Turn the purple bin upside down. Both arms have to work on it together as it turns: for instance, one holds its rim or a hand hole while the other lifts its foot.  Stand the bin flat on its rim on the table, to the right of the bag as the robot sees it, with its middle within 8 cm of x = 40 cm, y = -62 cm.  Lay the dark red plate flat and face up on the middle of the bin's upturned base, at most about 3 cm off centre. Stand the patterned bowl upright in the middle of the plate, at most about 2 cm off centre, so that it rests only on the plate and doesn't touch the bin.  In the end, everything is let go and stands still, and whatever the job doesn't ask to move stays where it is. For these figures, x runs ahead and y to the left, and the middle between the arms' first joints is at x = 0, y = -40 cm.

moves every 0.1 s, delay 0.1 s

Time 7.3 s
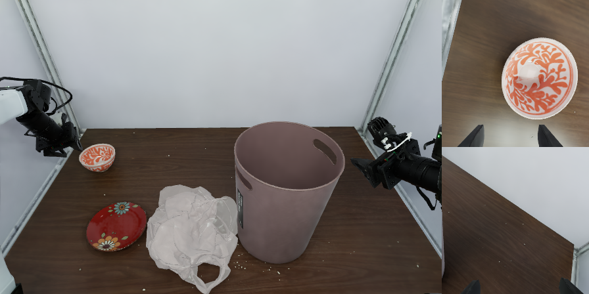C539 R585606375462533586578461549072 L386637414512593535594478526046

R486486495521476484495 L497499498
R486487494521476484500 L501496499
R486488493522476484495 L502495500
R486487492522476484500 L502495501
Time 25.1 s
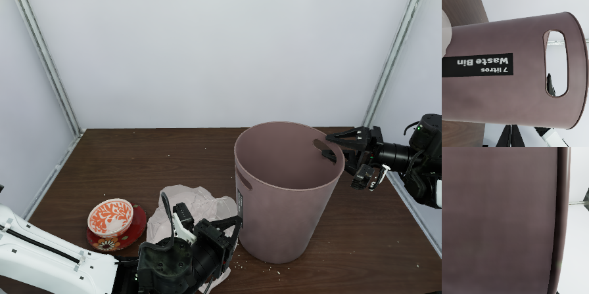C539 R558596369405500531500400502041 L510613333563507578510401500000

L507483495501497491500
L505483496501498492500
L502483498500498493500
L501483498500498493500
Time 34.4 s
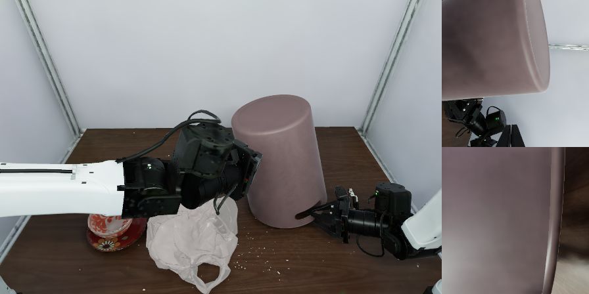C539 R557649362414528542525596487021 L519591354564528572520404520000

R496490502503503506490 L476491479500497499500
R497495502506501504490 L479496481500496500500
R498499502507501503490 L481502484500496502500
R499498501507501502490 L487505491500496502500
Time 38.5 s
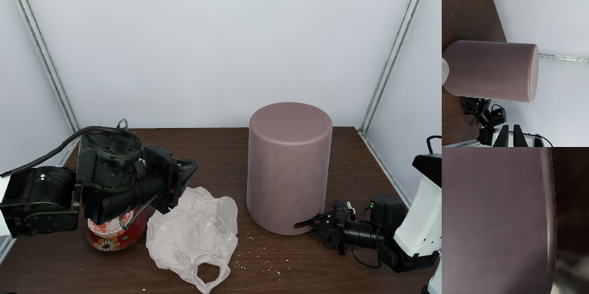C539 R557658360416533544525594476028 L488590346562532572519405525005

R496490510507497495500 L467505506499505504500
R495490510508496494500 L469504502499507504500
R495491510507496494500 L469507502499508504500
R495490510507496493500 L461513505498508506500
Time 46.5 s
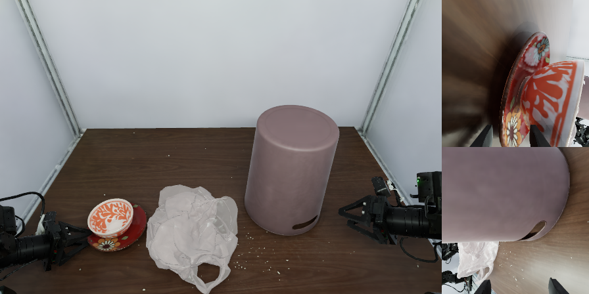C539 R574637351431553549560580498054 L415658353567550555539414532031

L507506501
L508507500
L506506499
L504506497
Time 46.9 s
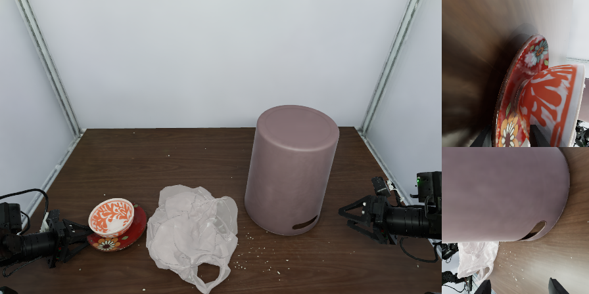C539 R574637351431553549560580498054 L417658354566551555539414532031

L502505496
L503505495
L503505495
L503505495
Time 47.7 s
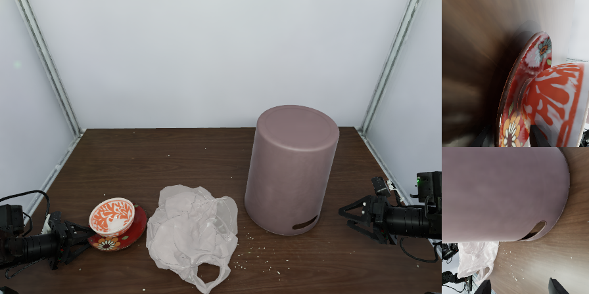C539 R574637351431553549560580498054 L418659354566551555538414533031

hold
hold
hold
hold
L500502500500500500469
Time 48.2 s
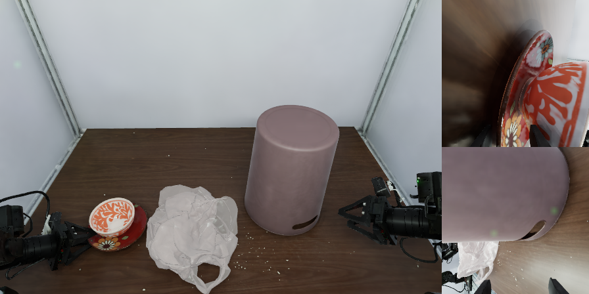C539 R574637351431553549560580498054 L418659353566551555539414534031

L500504500500500500469
L500503500500500500482
L500499502
L500497502
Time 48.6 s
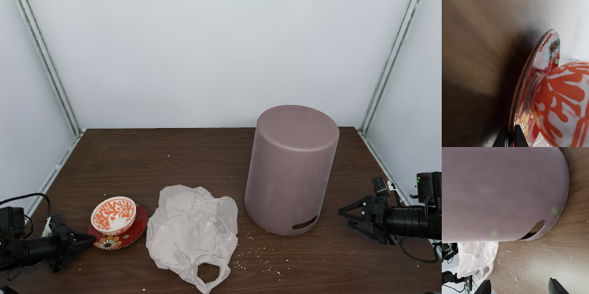C539 R574637351431553549560580498054 L418661353565553555539415535004

L500497502
L500490502
L500483502
L501470502
L501457503
L504439507503502497497
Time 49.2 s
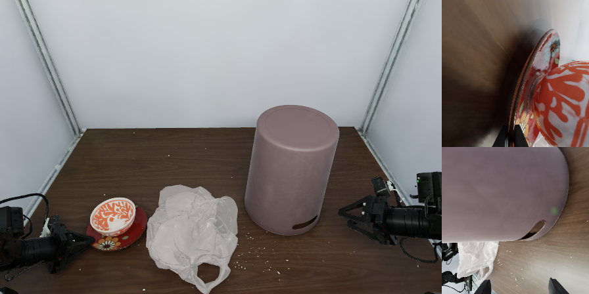C539 R574637351431553549560580498054 L417660351563555554540417538004

L508425509505503496497
L517420507504504495497
L523421503502504494497
L531425502500504494497
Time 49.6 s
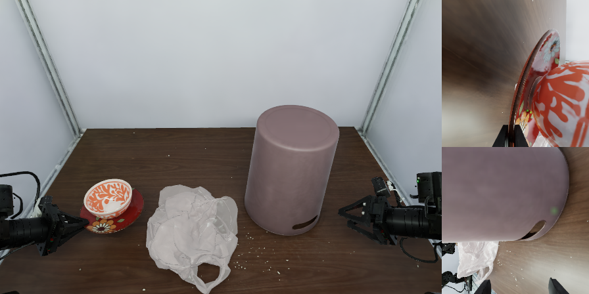C539 R574637351431553549560580498054 L418642354563555555542416535004

L533427503500503494497
L536427506502502495497
L537426508504500495497
L537423511505499496497
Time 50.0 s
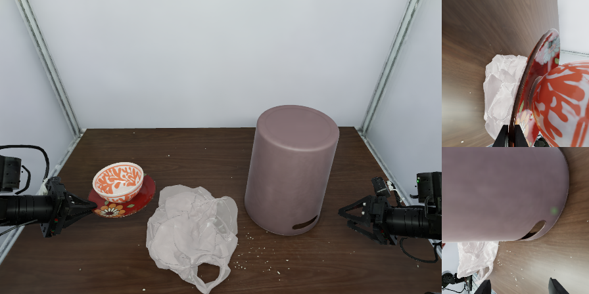C539 R574637351431553549560580498054 L429626353567556549543417536004

L537421512507498496497
L537420514508498496497
L539422514508498495497
L541425513508498495497
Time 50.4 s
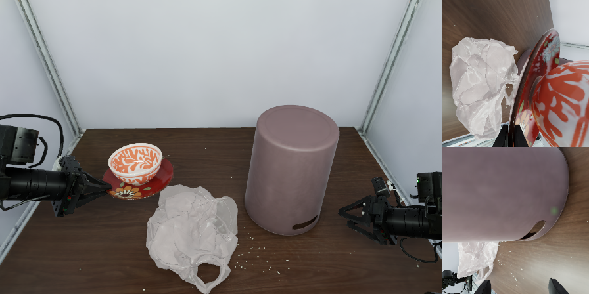C539 R574637351431553549560580498054 L442611353568557545545418536004

L543425511509498495497
L546425510510497494497
L531437510511496493497
L533437510511496492497
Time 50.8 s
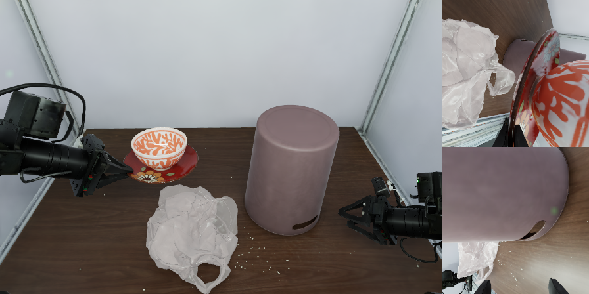C539 R574637351431553549560580498054 L458597352569560541548420536004

L532440509511496492497
L539436509512496492497
L541434506513499490497
L539436505513498489497
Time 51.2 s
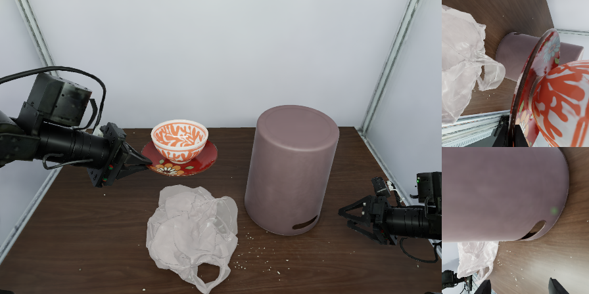C539 R574637351431553549560580498054 L467593351567562540551422536004

L537438506512497488497
L536440506512497488497
L527445507512497488497
L523446508512496487497
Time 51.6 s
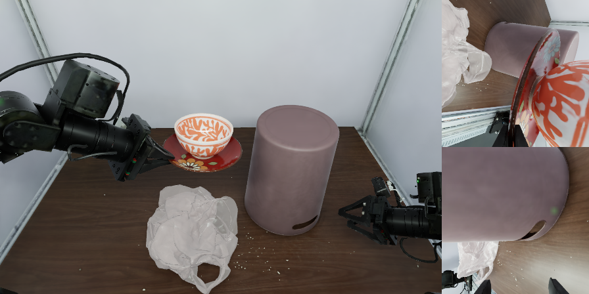C539 R574637351431553549560580498054 L479588349568562538552422534004

L519446508512496487497
L520445508512496487497
L520444508511497486497
L517446508511497486497
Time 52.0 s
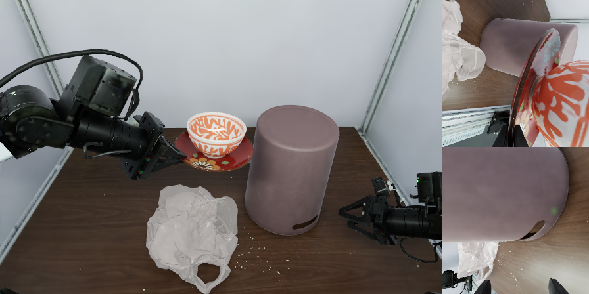C539 R574637351431553549560580498054 L485586348567563539553422534004

L514447508511497486497
L513448508511497486497
L513448508511497486497
L514448508511498485497
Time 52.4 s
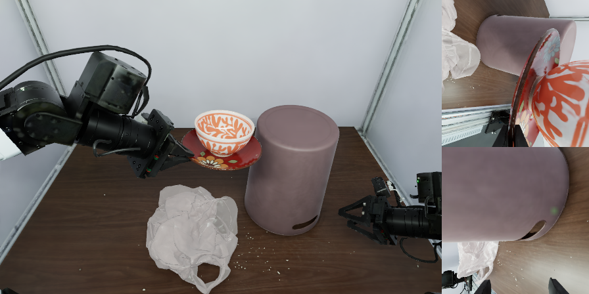C539 R574637351431553549560580498054 L487585348567563539554423534004

L512448508511497485497
L510448508511497485497
L508448509511497485497
L506448510511497485497
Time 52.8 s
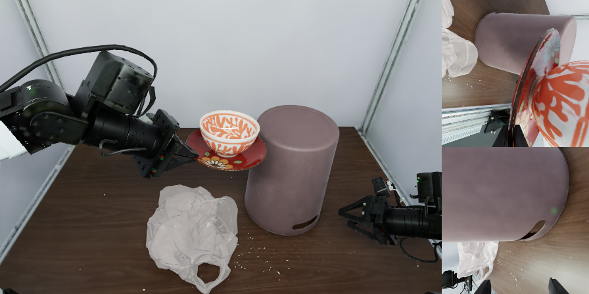C539 R574637351431553549560580498054 L489585347567563538554423533004

L505449510511497485497
L505450510511497485497
L505450510511497485497
L505453509511497486497
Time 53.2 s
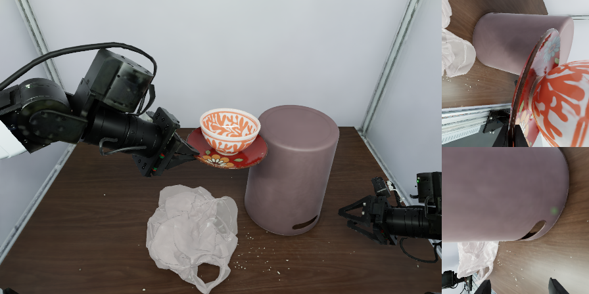C539 R574637351431553549560580498054 L490583348568562539553422533004

L505459508509498487497
L504469506507499490497
L503479503505500492497
L501485501504500495497
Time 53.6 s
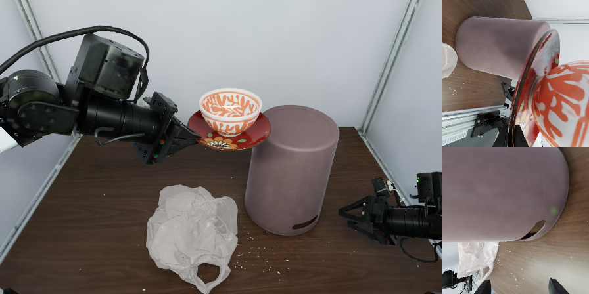C539 R574637351431553549560580498054 L491575350571554544546416529004

L500490500502500496497
L499495500
hold
L500504500
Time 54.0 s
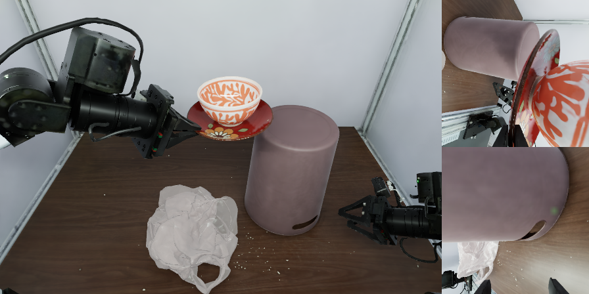C539 R574637351431553549560580498054 L491571350574549546542413526004

L500505499
L501505499
L501505499
L500505500
L500505500
L500505499
L501505499
L501505499
L500505500
L500505499
L505505503
L511505506
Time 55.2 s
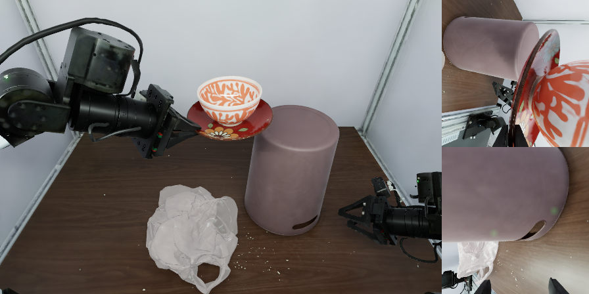C539 R574637351431553549560580498054 L491571350574549546542413527004

L521505514
L532505520501500500497
L539503525
L541497526503500497497
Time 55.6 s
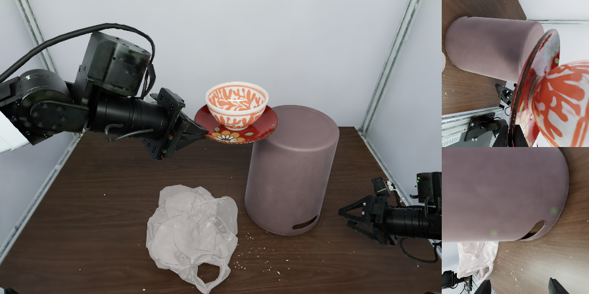C539 R574637351431553549560580498054 L497576354572553545545415529004

L539491526504500495497
L539486526504500494497
L539486526504500494497
L540488526504500494497
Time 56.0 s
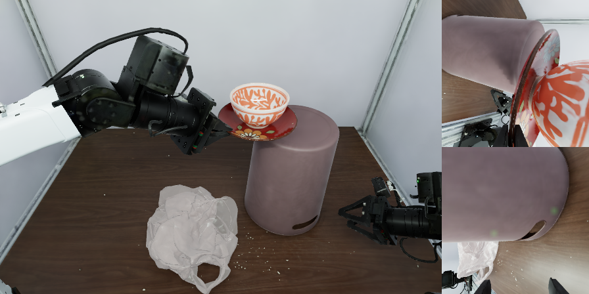C539 R574637351431553549560580498054 L507578360572553545544415528004

L539491525504500495497
L538493524503500496497
L538493525503500496497
L537493524503500496497
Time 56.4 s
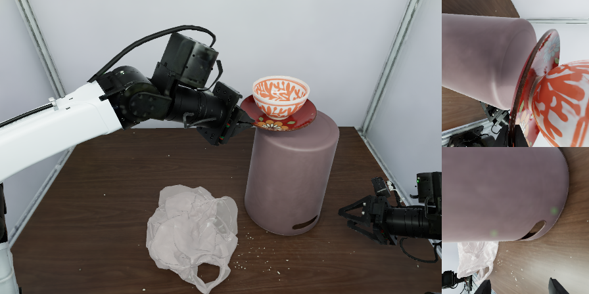C539 R574637351431553549560580498054 L518578367574550546542413527004

L534499523502500497497
L532505521
L522516515500500501497
L514523509499500503497
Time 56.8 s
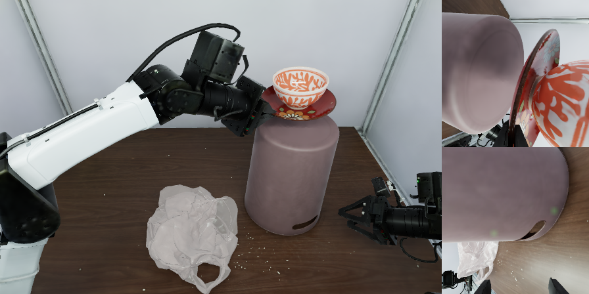C539 R574637351431553549560580498054 L531579375575546547538411525004

L505520503498500503497
L502517502
L502517502499500502497
L502516502
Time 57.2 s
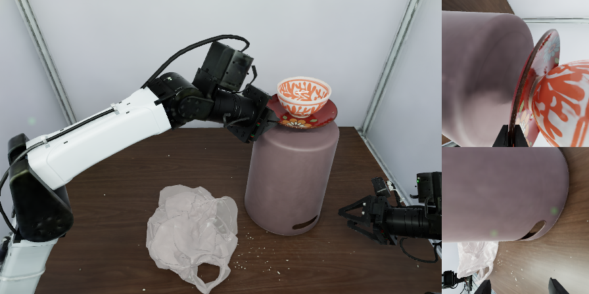C539 R574637351431553549560580498054 L532587376573551546543414527004

L501503501
L501498501
L500499501
L499502500501500499497
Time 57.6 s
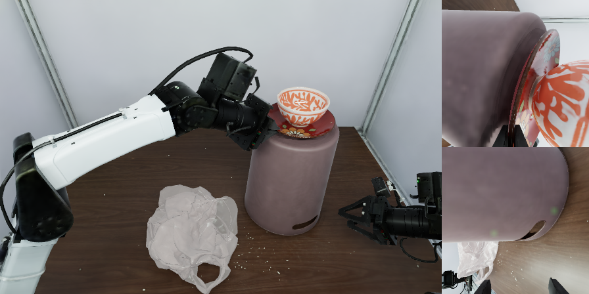C539 R574637351431553549560580498054 L533590376573551546543414527004

L496503498
L495505497
L494507497498500503497
L494507497498500504497
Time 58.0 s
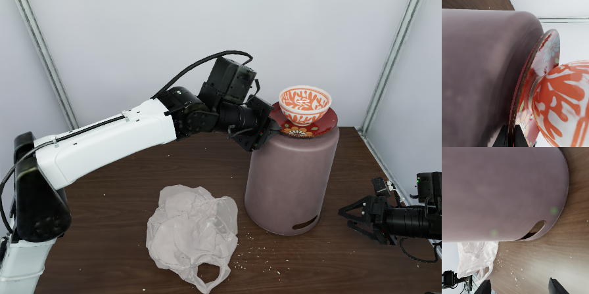C539 R574637351431553549560580498054 L534590377574548547540412526004

L494507496498500504497
L494507496498500504497
L493507496498500504497
L493507497498500504497
L493507497498500504497
L494507496498500504497
L494507496498500504497
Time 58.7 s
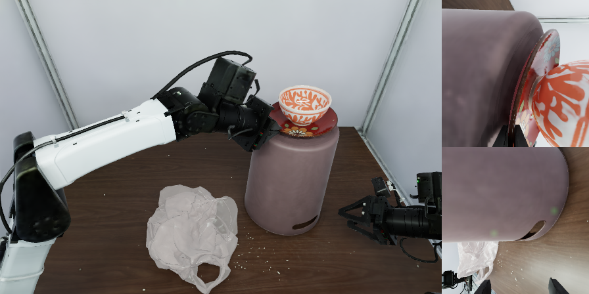C539 R574637351431553549560580498054 L534590377574548547540412526004

L495507497498500504497
L495506498498500503497
L497506498498500503497
L498506498498501503497
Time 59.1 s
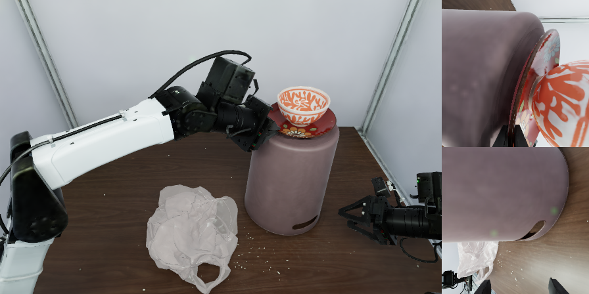C539 R574637351431553549560580498054 L532590376574549546541413526004

L499506499
L499506500
L500506499
L500506499
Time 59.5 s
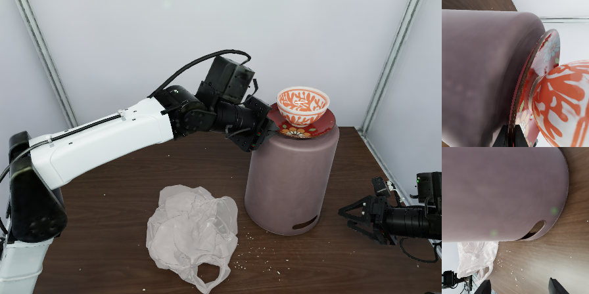C539 R574637351431553549560580498054 L532590376574549546542413527004

L501506499
L501506500
L501505500
L502506500
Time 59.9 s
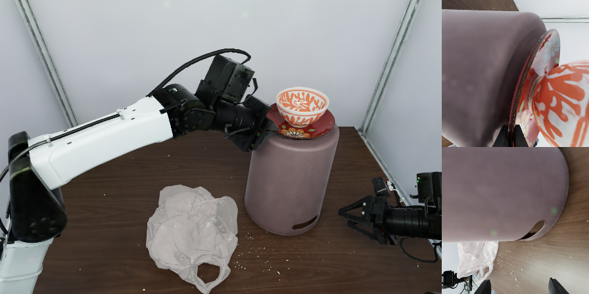C539 R574637351431553549560580498054 L532590375573550546542414527004

L502505500
L502505500
L502505501
L502505501
L502505500
L502503500500500500514
L502502500500500500515
L502501501500500500513
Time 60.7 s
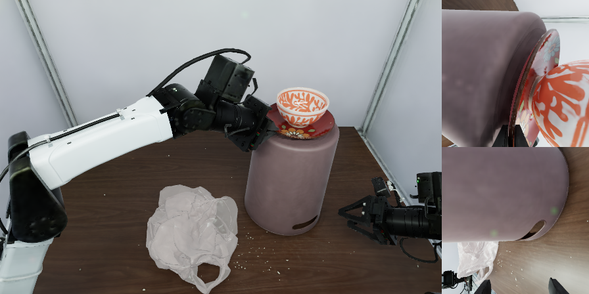C539 R574637351431553549560580498054 L532590375573551545543414527010

L501501502
L496498500
L492495497
L487491494
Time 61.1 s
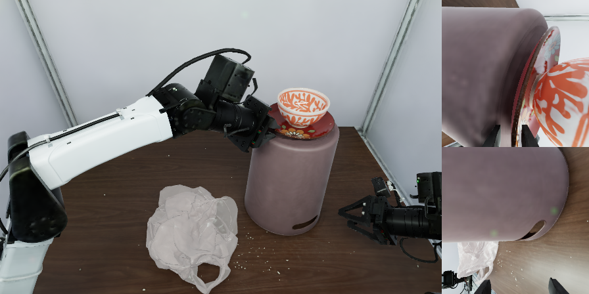C539 R574637351431553549560580498054 L532590375574551544543414527017

L482489491
L479486489
L478482489
L471481484502498499514
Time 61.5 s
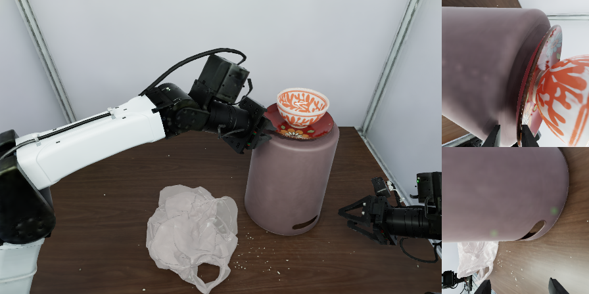C539 R574637351431553549560580498054 L529590372573552544544415528017

L466482481502498499514
L470482484502498498509
L474476488504498496540
L478479491504498496540
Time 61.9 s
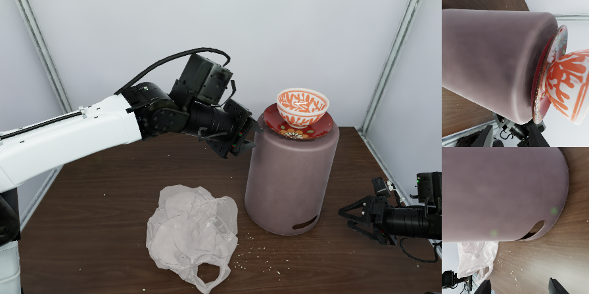C539 R574637351431553549560580498054 L520588367572554543546416529037

L480487491503498497527
L483487493503498497500
L486485494504498496500
L488484496504498496522
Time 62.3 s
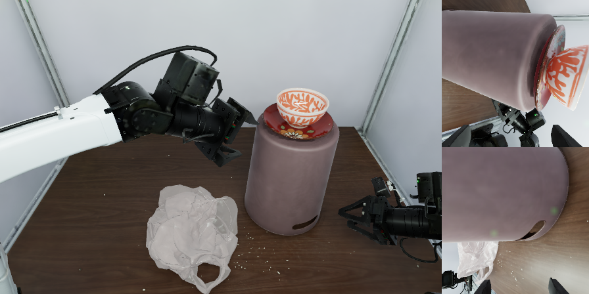C539 R574637351431553549560580498054 L515587364572555543546416529069

L488485496504498496522
L489485498504498496515
L489486497504498496500
L490486498504498496500
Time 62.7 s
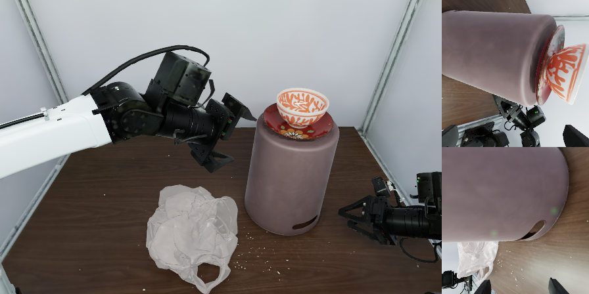C539 R574637351431553549560580498054 L512586362572555543546416529091

L492487499504498496500
L494487501504498496500
L496487501504498496500
L497488502504498496500
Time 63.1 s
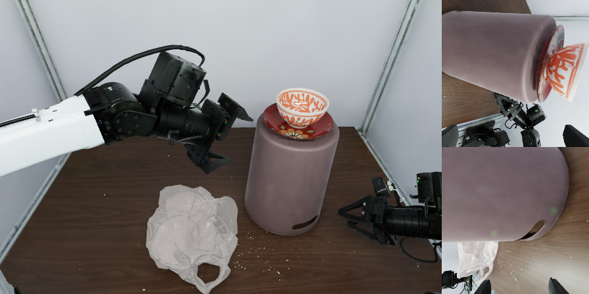C539 R574637351431553549560580498054 L511586361572555543546416529091

L497488502504498496500
L497488502504498496500
L498488502503498496500
L499489502503499497500
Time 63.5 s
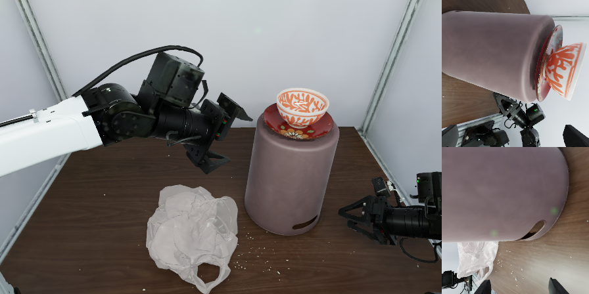C539 R574637351431553549560580498054 L510584361573553543545415528091

L499494503502498498500
L499500503
L499503502
L499503501
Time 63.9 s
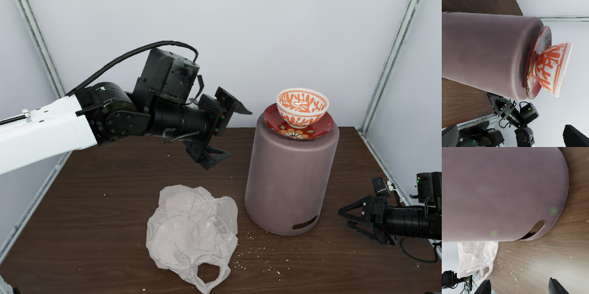C539 R574637351431553549560580498054 L510582361574550545542413527091

hold
hold
hold
hold
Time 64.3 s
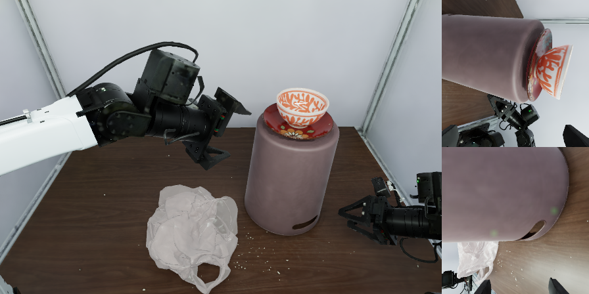C539 R574637351431553549560580498054 L510582362573550546542413527091

hold
hold
hold
hold
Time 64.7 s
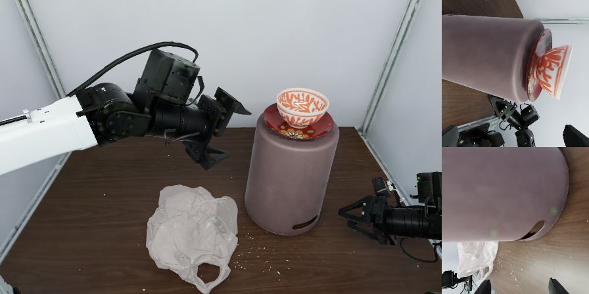C539 R574637351431553549560580498054 L510582362573550546542413527091

hold
hold
hold
hold
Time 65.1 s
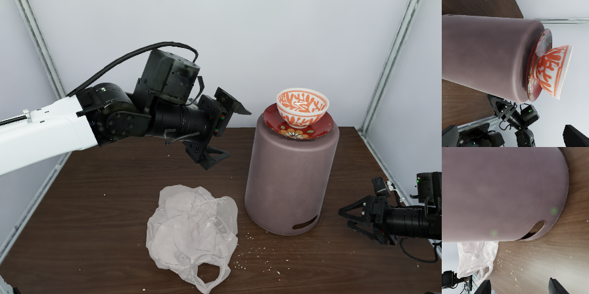C539 R574637351431553549560580498054 L510582362573550546542413527091

hold
hold
hold
hold
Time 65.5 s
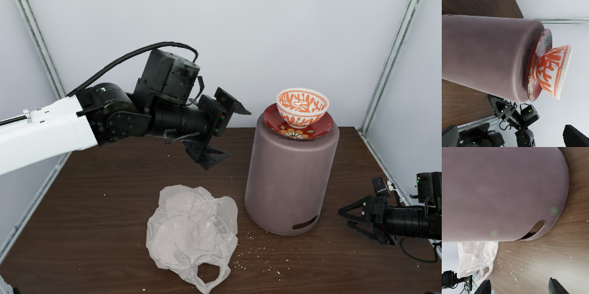C539 R574637351431553549560580498054 L510582362573550546542413527091

done
